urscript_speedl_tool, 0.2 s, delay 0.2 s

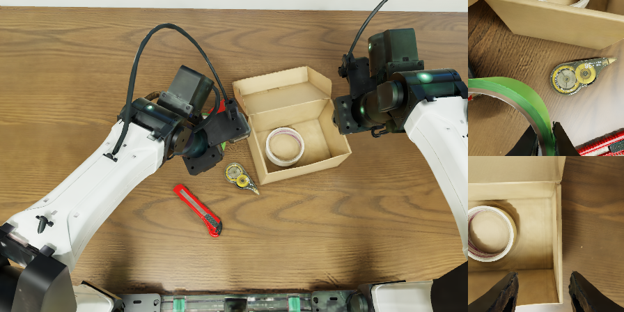R 241 616 296, -7 95 31, 98 0 22, 36. L -18 657 238, 38 91 17, 42 -1 -91, 11. Camera 786, 3 94 33, 100 -3 0

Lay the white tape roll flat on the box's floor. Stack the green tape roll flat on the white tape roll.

speedl(in_tool([-0.017, 0.011, 0.031, 0.01, 0.00, 0.02]), a=5) # right
rq_move(154) # right
speedl(in_tool([0.000, 0.000, 0.000, 0.00, 0.00, 0.00]), a=5) # left
rq_move(255) # left
